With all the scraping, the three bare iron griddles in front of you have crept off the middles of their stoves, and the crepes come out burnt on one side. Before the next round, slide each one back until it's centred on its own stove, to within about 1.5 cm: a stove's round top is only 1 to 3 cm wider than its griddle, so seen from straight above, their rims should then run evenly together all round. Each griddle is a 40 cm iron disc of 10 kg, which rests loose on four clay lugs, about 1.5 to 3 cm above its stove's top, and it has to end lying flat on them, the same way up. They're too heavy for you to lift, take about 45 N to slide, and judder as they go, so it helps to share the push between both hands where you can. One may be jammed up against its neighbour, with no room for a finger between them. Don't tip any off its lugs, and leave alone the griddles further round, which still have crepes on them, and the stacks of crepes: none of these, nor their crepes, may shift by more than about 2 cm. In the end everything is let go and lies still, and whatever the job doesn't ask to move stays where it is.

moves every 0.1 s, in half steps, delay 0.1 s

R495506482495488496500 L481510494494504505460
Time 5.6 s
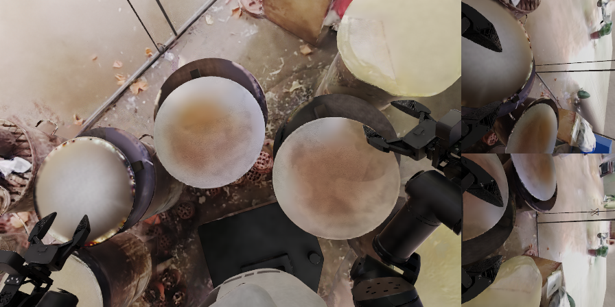C581 R577692301449557564577499563093e574686193 L363694233505559580600500493093e420682136

R491514466492478493500 L464518487488508507460
R490524441486462485500e582472462 L436532477480512513460
R484532420481450480500e603458453 L416538473473516519460
R487536411481446473500 L407542469473518521460
R485536410483446474500 L409540469474518524460
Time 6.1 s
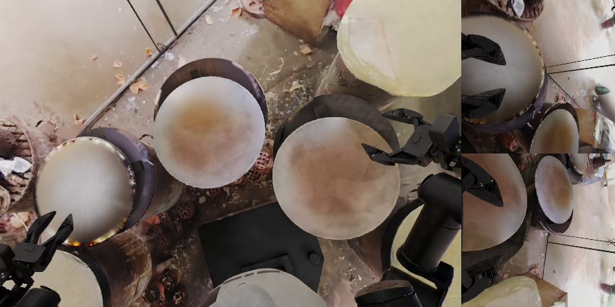C581 R572697285439571536550499587093e588679187 L346701228505572569597512480033e408676134

R484532412487446473500e576446462 L410542467478518525469
R484532412489446474500e580438461 L410540467479520527484
R483532408492446471500 L410542465481520528500
R483530409494446471500 L411540468483522530500
R483528409496446472500e556436473 L413542468485522529500
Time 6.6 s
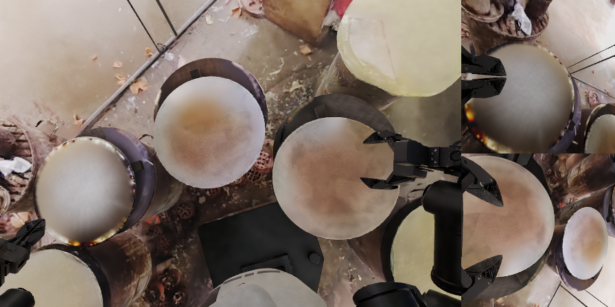C581 R568704263450587502502499600093e604667179 L323710221496583556585532459000e395665133

R482528411498446470500e562424474 L415544469487522530500
R484528406500444471500 L418548468491522531500
R481528407504444472500 L420552468493524531500
R480528411508446473500e540426476 L428556468495522530500
R478528410509444476500e546414484 L434558470495522530500
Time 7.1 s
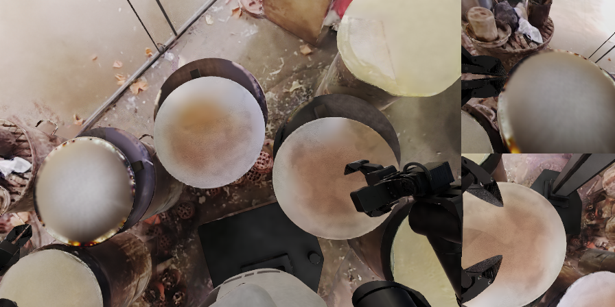C581 R563711243477597489455499589093e614652173 L302720215482582554561552440000e386656136

R484530404510444474500 L457550477496518522500
R482532405511446476500 L472540481497512512500
R476532405514444481500e518438480 L488522492498506506500
R475534407516444482500e514440481 L495508494
R478538404517446484500
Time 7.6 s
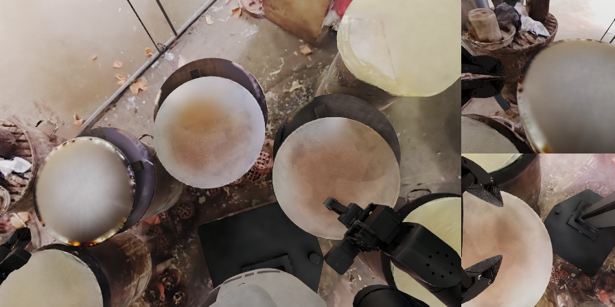C581 R560719223504600501418503557093e620636166 L295728212478581555548558434000e380651141

R474540405516446488500
R477546408515450490500
R477550416517452492500
R487544431512464495500
R490534449505476497500
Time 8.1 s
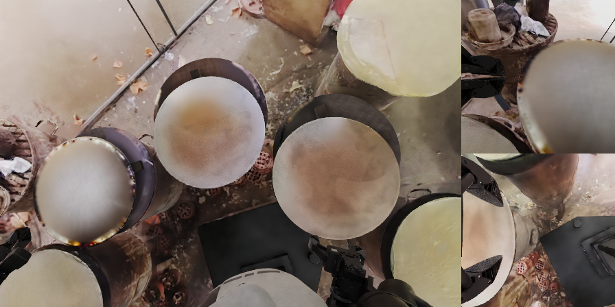C581 R555730206507597523401504516093e619628158 L296728212478581555548558434000e380651141

R497518474502488499500
R500506487
hold
hold
hold
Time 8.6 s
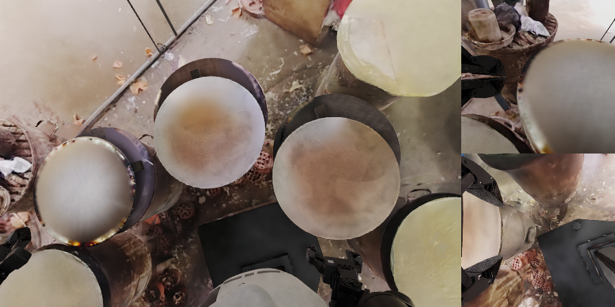C581 R554732202507597525401504511093e618626156 L296728212478581554548557434000e380651142

hold
L501512498
L501524502
L501524504
L500522506
L498526506
L499530504
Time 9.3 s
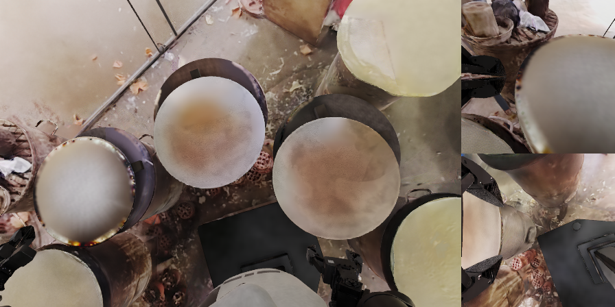C581 R555732202507597525401504511093e618626156 L295734213478581554548558434000e379652146

L498518506
L500518506
L502522509
L502518507
L511510514
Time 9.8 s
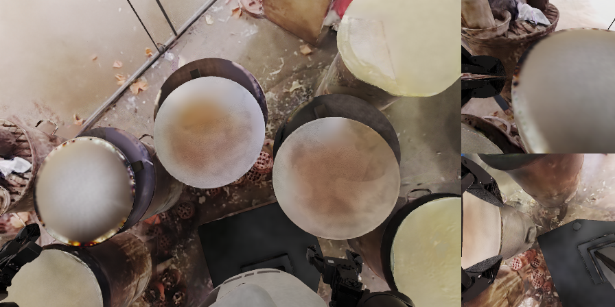C581 R555732202507597525401504511093e618626156 L295739214478581554548557434000e379652152

L516504517
L522502523503502497500
L519496528505506497500
L516494530507506498500
L525492536509508498500
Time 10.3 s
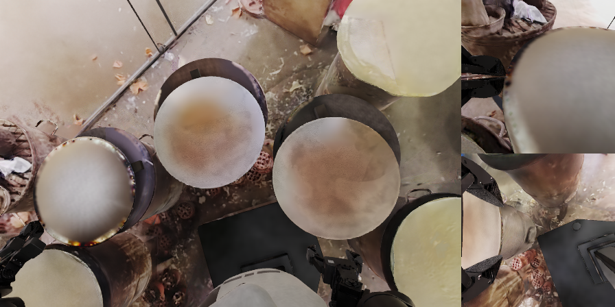C581 R555732202507597525401504511093e618626156 L297740217479581554549557434000e379653152

L533490545511510497500
L536488546512512495500
L540486549512512495500
L543486552512514495500
L545486559512514495500
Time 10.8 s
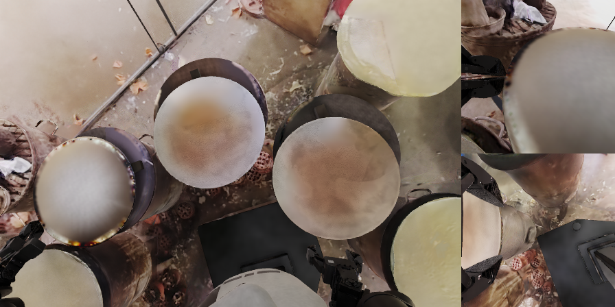C581 R555732202507597525401504511093e618626156 L297740217479581555549557434000e379653152

L547484566514516496500
L551484567514516496500
L556484566514516496500
L560484566514516496500
L561484568514516494500
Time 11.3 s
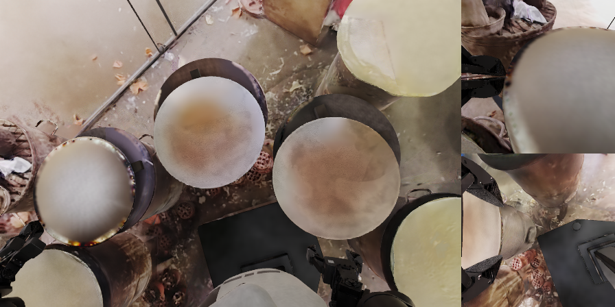C581 R555732202507597525401504511093e618626156 L297739216478581554548557434000e380653151

L562484572514516494500
L562484579516518494500
L564484579516518494500
L569484579517518492500
L573484578517518492500
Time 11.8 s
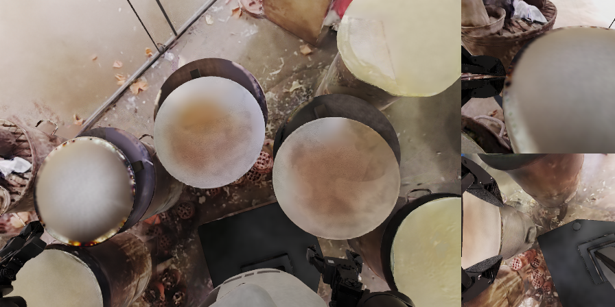C581 R555732202507597525401504511093e618626156 L298739216478582553549556434000e381654148

L575484578517518492500
L574484580516518494500
L577484579516518494500
L581484580517518492500
L585484581517518492500
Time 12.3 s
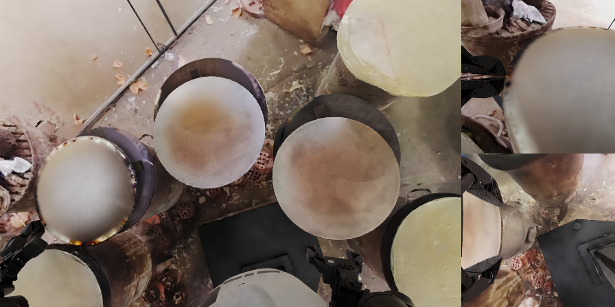C581 R555732202507597525401504511093e618626156 L298739217478582553549557434000e381655147

L587484580517518492500
L591484581517518492500
L595484582515518492500
L599482583515520492500
L601482584514520494500
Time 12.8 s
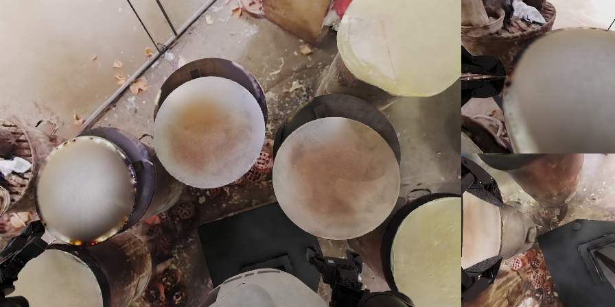C581 R555732202507597525401504511093e618626156 L299739217478581554549557434000e381655147

L604482585514520494500
L609482584515518492500
L612482587515518492500
L614482588515518492500e543544459
L614482586515518492500e544546457
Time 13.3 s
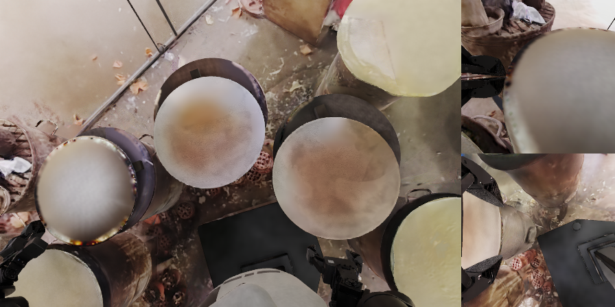C581 R555732202507597525401504511093e618626156 L299739217478581554549557434000e381655146

L613482585515518492500
L643486615515520492500e560564430
L627492587515518492500e552554444
L643494602517522491500e553556447
L500500500500500500500
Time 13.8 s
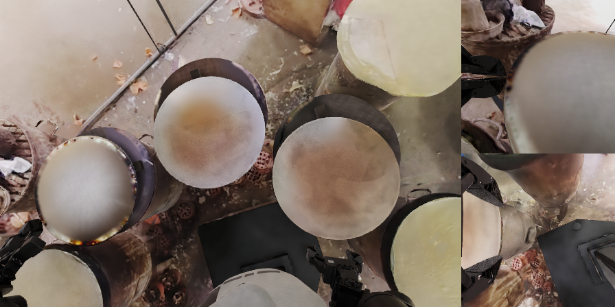C581 R555732202507597525401504511093e618626156 L294736214475581552550557435000e381654146

L500500500500500500500
L489502486
L484496485
hold
hold
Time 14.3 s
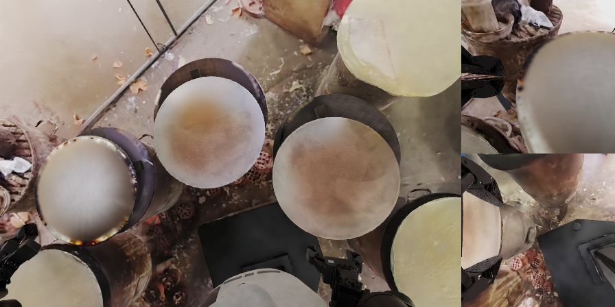C581 R555732202507597525401504511093e618626156 L294736214475581552549557435000e380653147

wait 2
L510502495499500496500
L520504489496500491500
L522506490495502488500
L511504497498502493500
L504504499496500491500
L506508500494500484500
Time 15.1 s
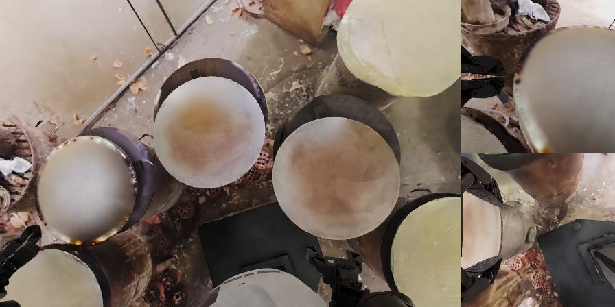C581 R555732202507597525401504511093e618626156 L298738212483585550553550432000e379652149

L501506504496500491500
L498502508
L509504511
L518504516
L520502523502504499500
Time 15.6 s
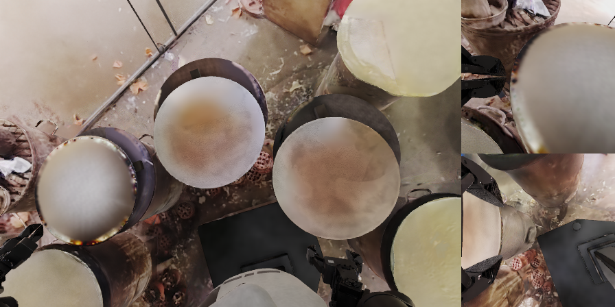C581 R555732202507597525401504511093e618626156 L300739214486587548556547431000e378651155

L519500527505506497500
L511498526
L516496530505506497500
L523494534507508498500
L529494536509508498500e506510493
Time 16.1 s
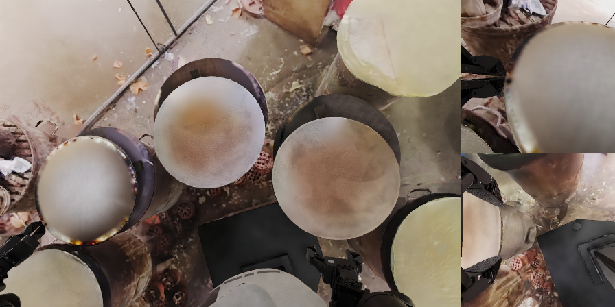C581 R555732202507597525401504511093e618626156 L300740215487587548555546431000e378652154

L529494536509508496500
L533492543509510496500
L535492550509512496500
L539492553510512495500
L542492556512512495500
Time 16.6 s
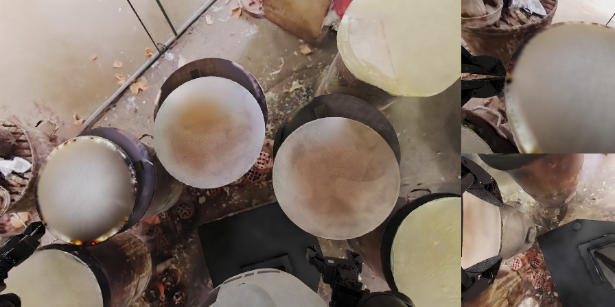C581 R555732202507597525401504511093e618626156 L300740215487587548556546431000e379652154

L542490554512514495500
L546490555514514496500
L550490558514514496500
L548490562512516495500
L549490567514516494500
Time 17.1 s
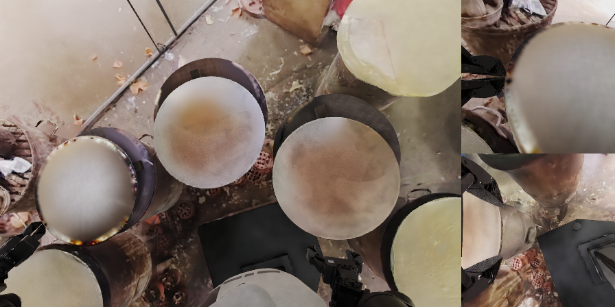C581 R555732202507597525401504511093e618626156 L301740215487587548556546431000e379652153

L553488570514516494500
L556488566514516494500
L557488567516518494500
L558488573516518494500
L558488573516518494500
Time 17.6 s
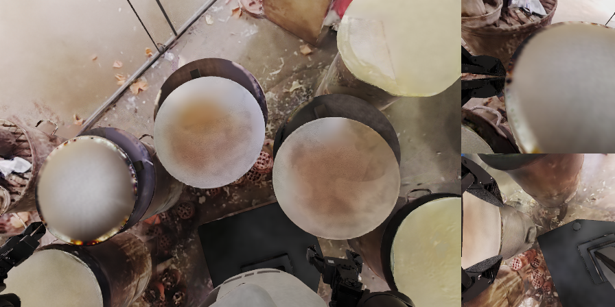C581 R555732202507597525401504511093e618626156 L301739215488587548556546431000e379652153

L560488574516518494500
L562486572516518494500
L564486573516516494500
L564486573516516494500
L564486573516516494500
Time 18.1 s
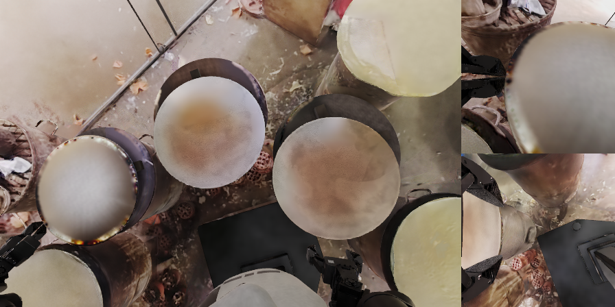C581 R555732202507597525401504511093e618626156 L302739215487587548556546431000e379653151

L566486574516516494500
L565486571516518494500
L563486571516518494500
L561486570516518494500
L561486570516518494500
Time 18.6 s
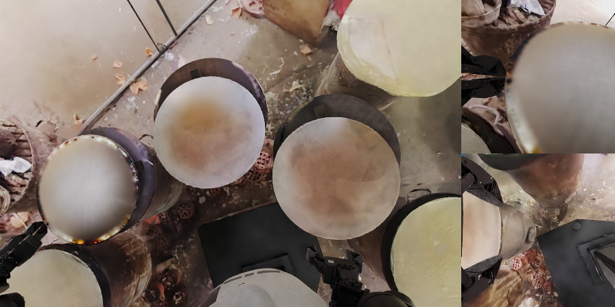C581 R555732202507597525401504511093e618626156 L303739215487586548556547432000e380654149

L559486567516518494500
L559486567514518494500
L559486567514518494500
L559486567514518494500
L559486569514516494500
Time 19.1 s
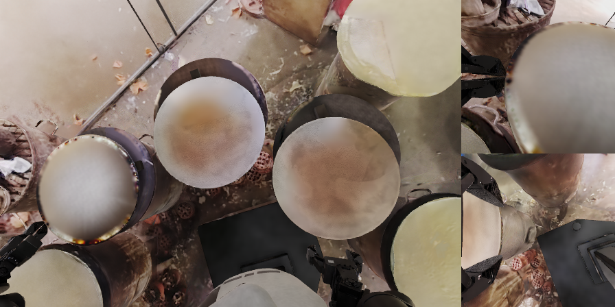C581 R555732202507597525401504511093e618626156 L303739215487586549556547432000e380654148

L559486569514516494500
L500500500500500500500
hold
L505500506
L505500506
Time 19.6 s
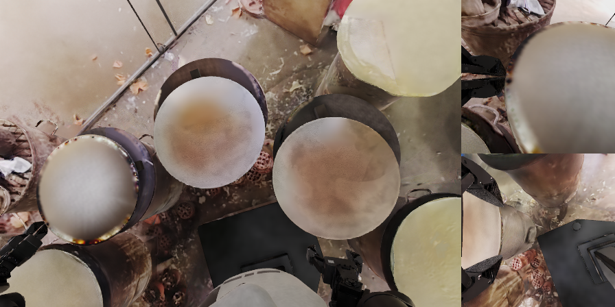C581 R555732202507597525401504511093e618626156 L303739215487587548556547432000e381654148

L505500506
L505500506
L505500506
L505500506
L505500506
L505500506
L505500506
L505500506
L504500499
L506500493499504502500
L513498506502506501500
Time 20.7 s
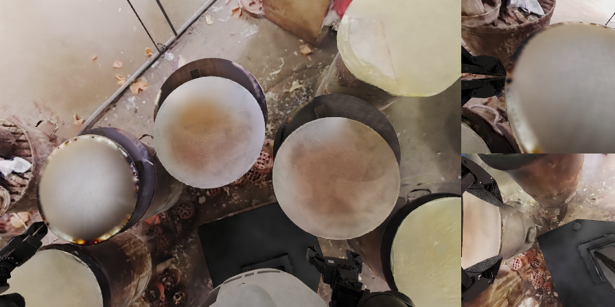C581 R555732202507597525401504511093e618626156 L303739215487586548555547431000e380654148

L517498522505506497500
L521496533507508496500
L528496539507510496500
L539494545509510496500
L546492549512512495500
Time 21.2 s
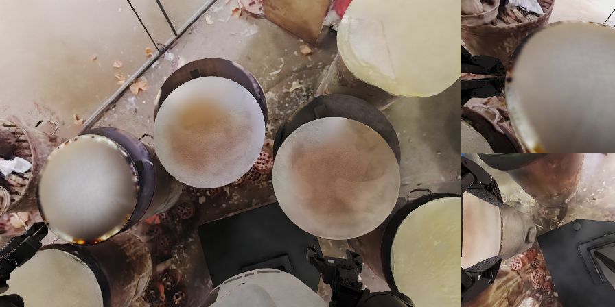C581 R555732202507597525401504511093e618626156 L303739215488587548555546431000e380654149

L551492553514514496500
L556490556514516494500
L559490563514518494500
L560488572514518494500
L563488571514518494500
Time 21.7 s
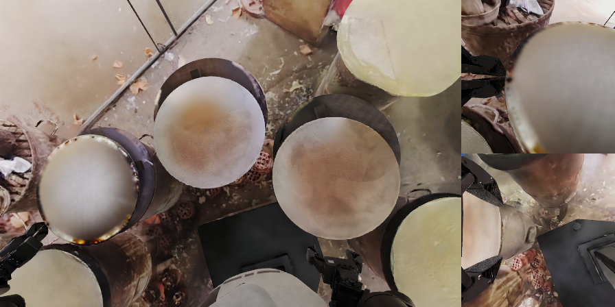C581 R555732202507597525401504511093e618626156 L303739215487586549556547432000e381654148

L567488572514518494500
L568488572514518494500
L570488573514518494500
L575488572514518494500
L579488571514518494500
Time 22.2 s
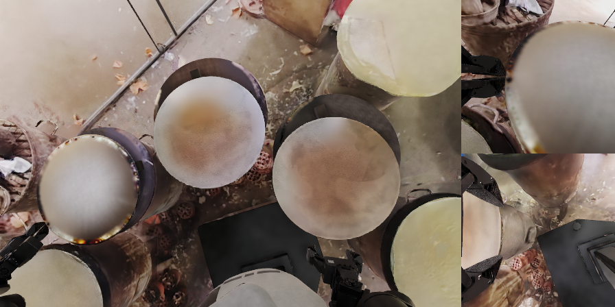C581 R555732202507597525401504511093e618626156 L304739215488586549556547431000e381654147

L583488572514518494500
L585486573514518494500
L587486573514518494500
L591486573512518493500
L595486574512518493500
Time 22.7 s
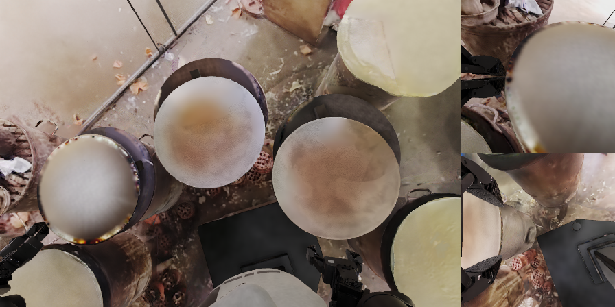C581 R555732202507597525401504511093e618626156 L304739215488586550555547431000e381654147

L599486575512518493500
L599486575512518493500
L603484576512516493500
L607484577513516491500e540542457
L609484578513516491500e542544456
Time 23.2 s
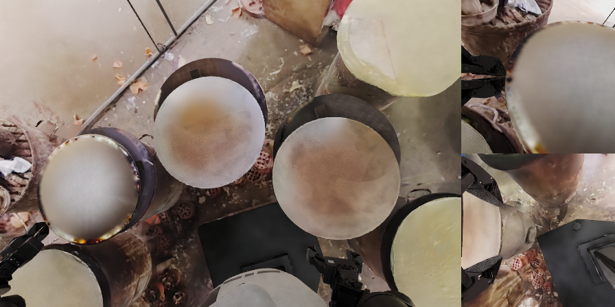C581 R555732202507597525401504511093e618626156 L304739215488586549555547431000e381654146

L612484579514516494500
L617484578514516494500e544542442
L619484579514516494500e547544441
L617484578513516491500e545542445
L621482577513516491500e548544443
